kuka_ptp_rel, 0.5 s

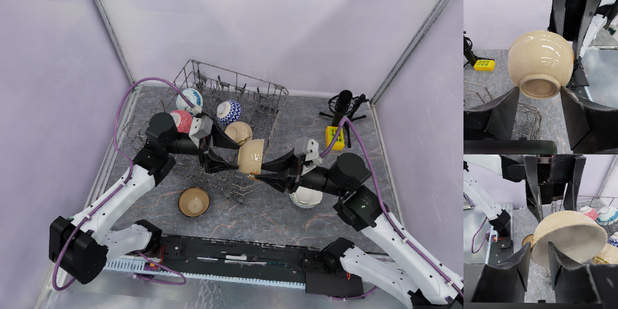R joints 42 47 49 -1 -37 0, 145 -28 351, 18 98 1, 98 -18 1, 26. L joints -25 61 49 16 66 -5, 195 41 336, -2 -100 2, -100 2 4, 60. Camera -161 27 940, 51 4 -86, 9 -100 1

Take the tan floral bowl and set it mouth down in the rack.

R: PTP_REL {A1 -2.48, A2 -1.57, A3 -0.54, A4 -1.31, A5 -2.84, A6 -0.58}
L: PTP_REL {A1 2.19, A2 -1.10, A3 -0.11, A4 -1.78, A5 2.26, A6 0.52}
L: GRIP(19.2)
